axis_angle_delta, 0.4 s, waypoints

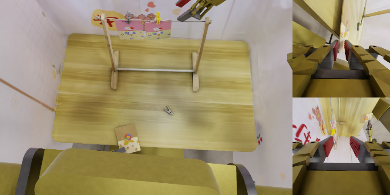R 528 -80 556, -6 58 -82, -99 -12 -1, 43. L 127 114 21, 48 -74 -47, 26 -39 88, 15. Camera 66 -11 1170, 28 2 -96, 9 -100 0

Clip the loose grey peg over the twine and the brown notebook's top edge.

right position: 0.0 0.0 0.0; gripper: 4.2
left position: 0.1 -0.6 2.4; rotation: -0.41 0.05 -0.91 0.1; gripper: 0.8
